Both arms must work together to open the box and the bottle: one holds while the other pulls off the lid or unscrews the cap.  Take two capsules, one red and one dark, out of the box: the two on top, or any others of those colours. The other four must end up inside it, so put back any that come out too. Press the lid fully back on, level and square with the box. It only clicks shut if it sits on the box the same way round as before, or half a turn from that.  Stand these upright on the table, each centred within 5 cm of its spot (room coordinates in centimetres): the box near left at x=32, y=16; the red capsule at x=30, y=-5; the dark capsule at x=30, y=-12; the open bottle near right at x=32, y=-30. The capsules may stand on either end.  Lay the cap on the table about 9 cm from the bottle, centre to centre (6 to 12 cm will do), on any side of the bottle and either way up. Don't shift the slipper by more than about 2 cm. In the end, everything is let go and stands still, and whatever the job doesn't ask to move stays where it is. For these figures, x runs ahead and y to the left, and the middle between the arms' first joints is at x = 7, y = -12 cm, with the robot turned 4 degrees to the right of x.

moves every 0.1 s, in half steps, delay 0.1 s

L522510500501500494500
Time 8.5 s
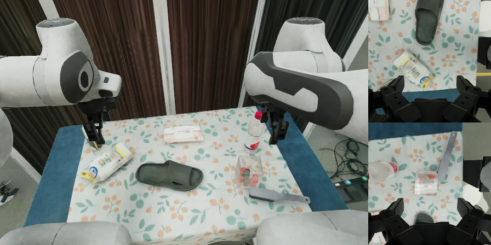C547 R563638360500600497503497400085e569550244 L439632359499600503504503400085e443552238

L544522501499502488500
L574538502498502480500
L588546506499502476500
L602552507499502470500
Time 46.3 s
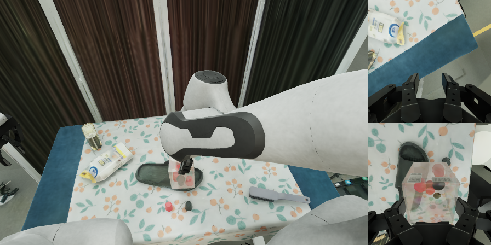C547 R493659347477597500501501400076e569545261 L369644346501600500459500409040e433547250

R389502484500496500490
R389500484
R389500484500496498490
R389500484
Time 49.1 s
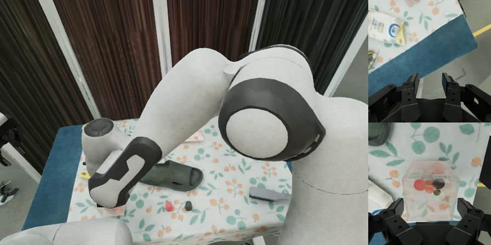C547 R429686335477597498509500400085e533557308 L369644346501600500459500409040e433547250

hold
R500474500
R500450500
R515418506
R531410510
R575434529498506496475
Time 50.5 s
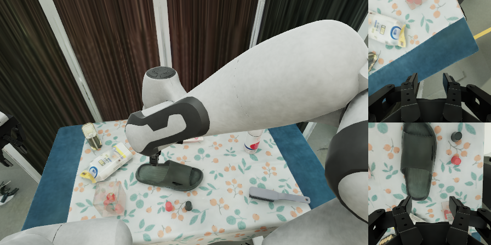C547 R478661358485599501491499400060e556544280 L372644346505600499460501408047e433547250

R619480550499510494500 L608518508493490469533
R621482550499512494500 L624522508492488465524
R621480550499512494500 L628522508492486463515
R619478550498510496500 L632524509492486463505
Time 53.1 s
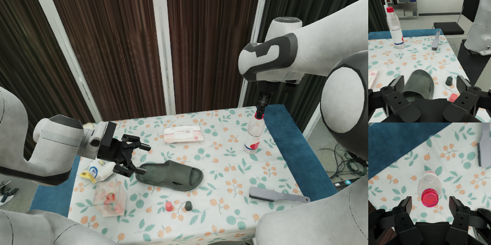C547 R571653399500600500459500409060e567543289 L470661353589546498498500400085e427544274

R498526502
R500518502500500500460
R500506502500500500460
R500498502500500500460
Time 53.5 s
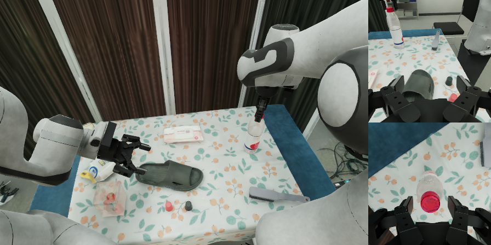C547 R570658399500600500459500409052e567544291 L470661353589546498498500400085e427544274

R500500502500500500460
R500500500500500500461
R500500500500500500469
R500500500500500500469
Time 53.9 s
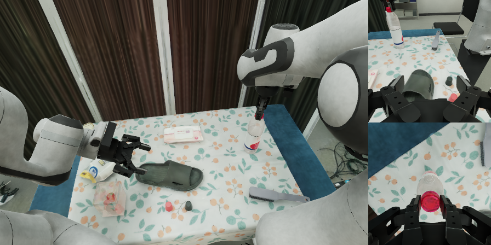C547 R570657399500600500459500409030e567544291 L470661353589546498498500400085e427544274

R500500500500500500469
R498478498500508500490
R495456493500516500490
R478448461500524500490 L527506497
R463462433500532502490 L551514496500502498500
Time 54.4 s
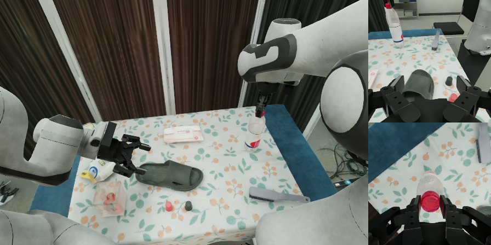C547 R570652398500600500451500413030e567543287 L471662353589546498498500400085e428544274

R450488408500532500490 L587526498
R448498404502532500490 L601534499500502498500
R447502401502532500490 L617538499500504498500
R447500401502530500490 L623540498500504496500
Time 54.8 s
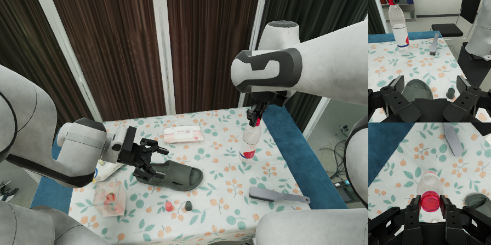C547 R560649380500600500431500428030e564544268 L488667351589545495495500400085e433544281

R449500402500530500490 L625540502
R447500401500532500490 L625540502500502496500
R452500410500530500490 L611538500
R455500416502526500490 L597536501
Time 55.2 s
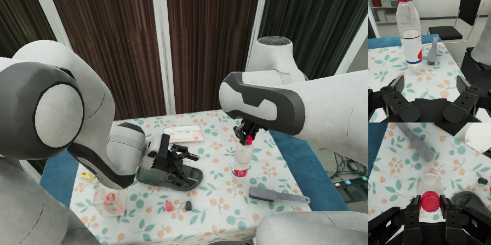C547 R550649362500600500417500444030e563549248 L511674350590543493492500400085e446545293

R468514442502518500490 L587536500
R478528461500512500490 L585536497
R491538487500506500490 L573534498
R496534500 L560530501
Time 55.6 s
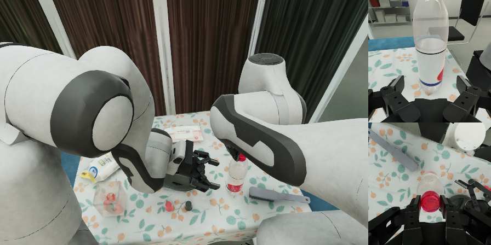C547 R543652348501600500410501457030e563556234 L532682349590542492492500400085e461550301

R498526504 L544518503
R498520502 L536516500
R498508502 L530516499
L530514499
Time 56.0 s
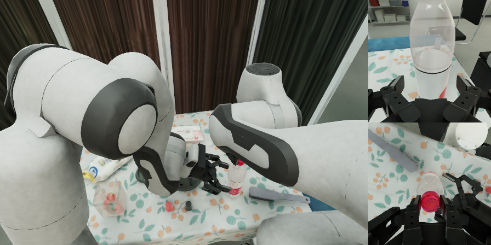C547 R543657348501600501410501457030e563555236 L541686348590542493492500400085e468553304

L520510500500500500460
L508504501500500500460
L500500502500500500460
L500500502500500500460
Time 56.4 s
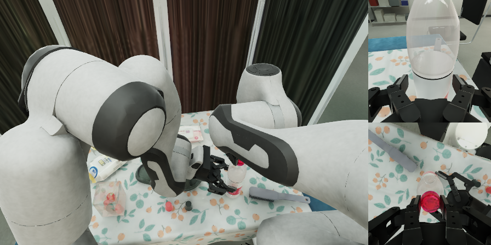C547 R543657348501600501410501457030e563555236 L544688348590542493492500400067e470554305

L502500500500500500460
L502500500500498500460
L502500502500498500460
L502500502500498500460
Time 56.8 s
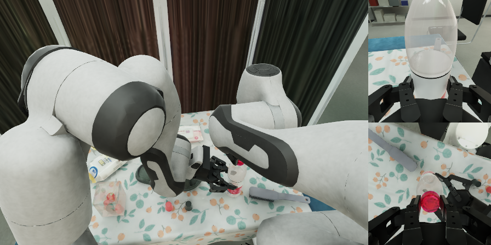C547 R543657348501600501410501457030e563555236 L544688348590542492492500400048e470554305

L502500502500500500460
hold
R498500500498484502490
R498500500498468502490
R498500500498444502490
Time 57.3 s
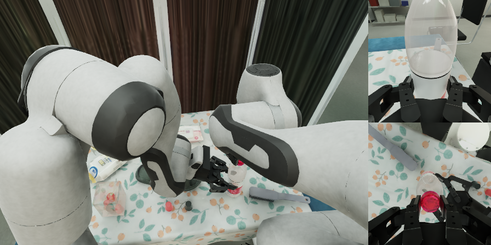C547 R543657348500600501414501450030e564554236 L544688348590542493492500400048e470554305

R498500500500426500490
R498500500500414500490
R500500500500404500490
R500498500498402502490
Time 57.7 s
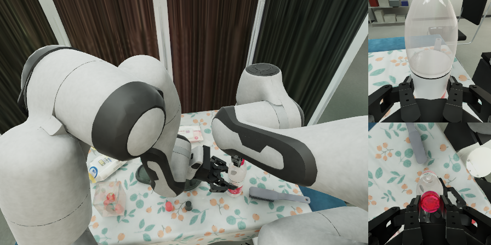C547 R543657348500600501457501410030e570553238 L544688348591542493492500400048e470554305

R502498500498402502490
R502496502500404500490
R502496502500406500490
R502498500500416500490
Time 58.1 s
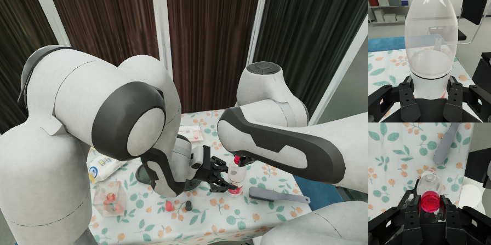C547 R542656348500600500530501405030e579553241 L544688348590542493492500400048e470554305

R502496500500426500490
R502498498500442500490
R502500498498454500490
R502502498498476500490
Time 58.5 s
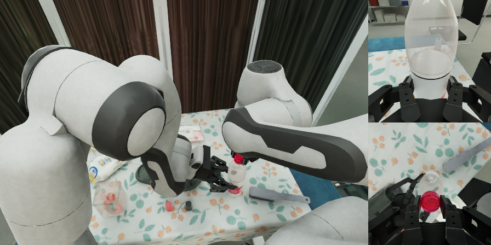C547 R542655348499600500573501432030e585553243 L544688348590542493492500400048e470554305

hold
hold
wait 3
R504478502498500502490
R505452507494500503490
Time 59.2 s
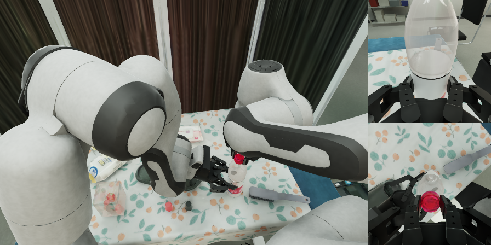C547 R542655348499600500577501436030e587553244 L544688348591542493492500400048e470554305

R526458541489500507490 L498500500500500500537
R543484579489500509490 L496500496502500500537
R557516603489500509490 L499500494500500500537
R555516605491498509490 L500498496500500500530
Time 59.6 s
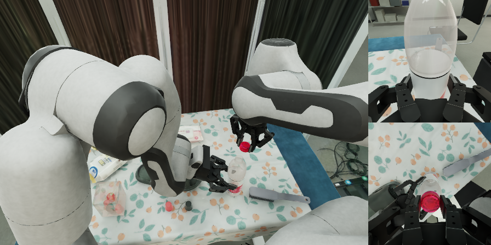C547 R549649358494599492577500436030e585550253 L544688349590542493493500400060e470554305

R544526591489498511490 L480486500500500500521
R545544586487500511490 L457478503500500500511
R528578557493500505490 L425466506
R510592533 L413458506
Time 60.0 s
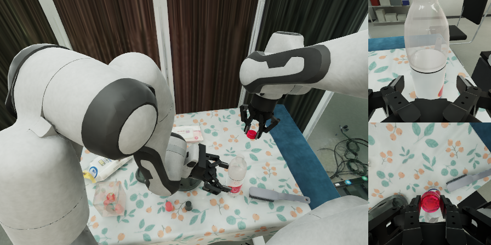C547 R558657375487598483577499436030e577544276 L538685349590542493493500400085e466552304

R492600499 L403456507
R491600493 L400458509500502502500
R491598493 L396460512499502506500
R491600491 L396462516499502508500
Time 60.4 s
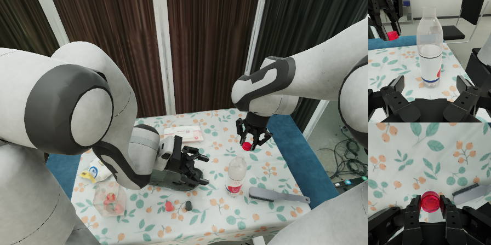C547 R557677375486598483577500436030e571544291 L518677352590543493493500400085e452547297

R493594491 L395460518501500510500
R493588493 L396462516501500510500
R494564497 L396462514499500508500
R496546500 L396464514499502508500
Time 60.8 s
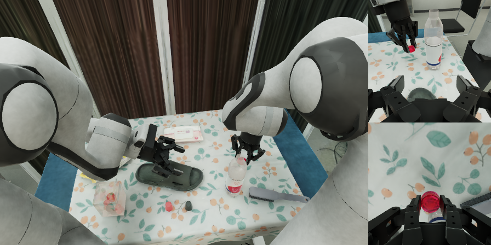C547 R554696372486598483577500436030e563547303 L496669356587550494493501400085e439544287

R500528502 L396466516499502508500
R502524502 L399462519499502508500
R504526500 L412466514499502506500
R502526502 L422472511499502506500
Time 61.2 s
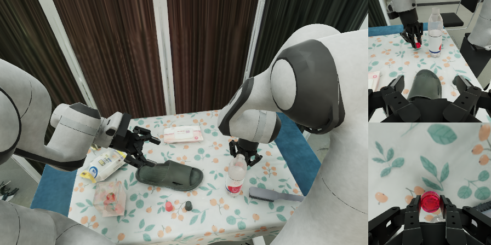C547 R553702371486598483577500436030e559549309 L475661361584554494493501400085e432544279

R502524502 L449482506
R502522502 L463488504498500504500
R506514505 L484496500
R508506505 L494498499
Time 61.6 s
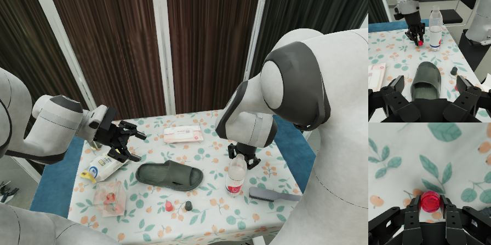C547 R552706370486598483577500436030e556551312 L465658362582557494493500400085e430544277

R505502507500500500514
R504502504500500500514
R506502505502500498514
R508504503502500498508
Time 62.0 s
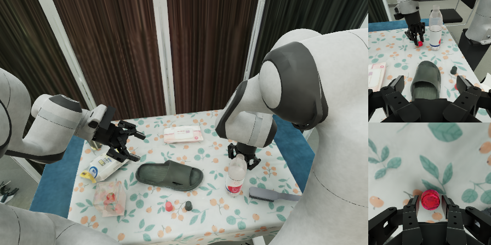C547 R552707370486597483577500436037e556551313 L464658362582557494492500400085e430544277

R504502500
hold
hold
hold
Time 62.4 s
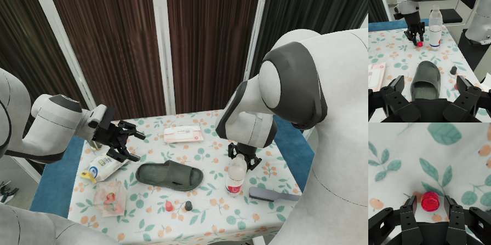C547 R553707371486598484577500436044e556551313 L464658362582557494492500400085e430544276

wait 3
R504480502
R507458507
R511426511
R515412510
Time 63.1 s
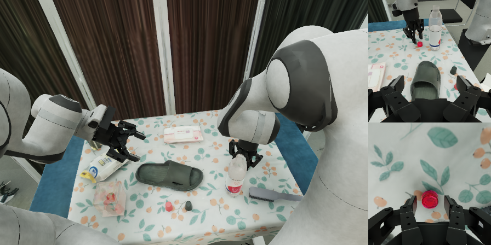C547 R554701372486598484577500436044e559549309 L464658362582557494492500400085e430544276

R529406509
R541406513
R553408514
R555412512
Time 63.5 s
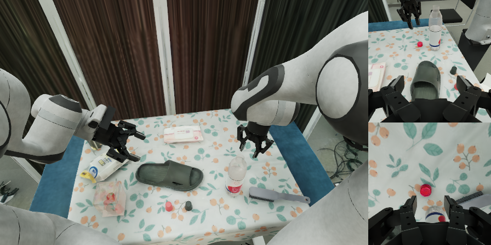C547 R560684375486598484577501436044e569545295 L464658362582557494492500400085e430544276

R547426509
R541438509
R528458505
R520470502
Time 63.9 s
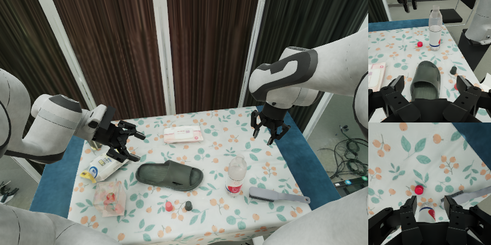C547 R571667378487598484577500436044e575543285 L464658362582557494492500400085e430544276

R508486501
R500494500
hold
hold
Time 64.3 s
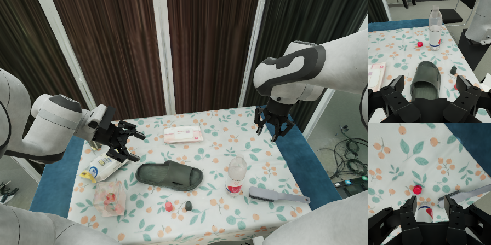C547 R573664378487598484577500436044e576543284 L464658362582557494492500400085e430544276

hold
hold
hold
hold
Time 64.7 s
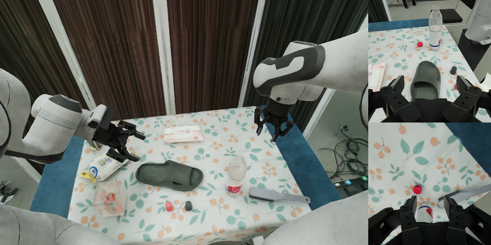C547 R573664378487598484577500436044e576543284 L464658362582557494492500400085e430544276

hold
hold
hold
hold
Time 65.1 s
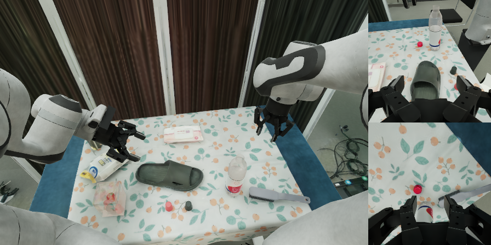C547 R572664378486598484577500436044e576543283 L464658362582557494492500400085e430544276

hold
hold
hold
hold
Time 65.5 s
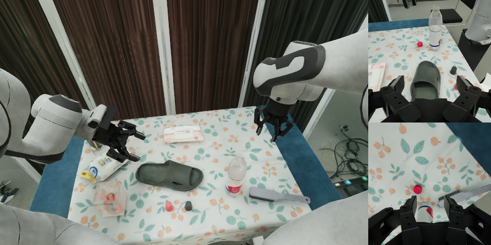C547 R572664378486598484577500436044e576543283 L464658362582557494492500400085e430544276

done
